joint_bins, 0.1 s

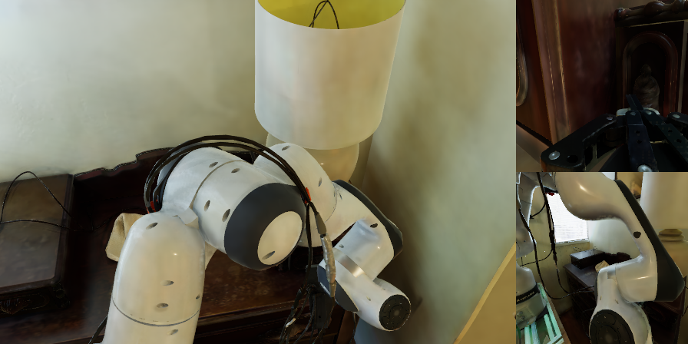R joints -40 25 -21 -132 95 127 -51, 371 -412 42, 75 9 -65, 66 -2 75, 0. Camera -265 -119 1018, 72 -14 -68, -18 -98 0

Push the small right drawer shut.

128 128 128 128 128 128 128 1
